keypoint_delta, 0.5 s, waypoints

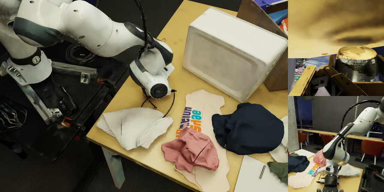R 49 773 807, -3 46 89, -100 0 -3, 71. Camera 794, 0 79 61, 100 0 0

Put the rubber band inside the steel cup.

R500501499517499502485498502
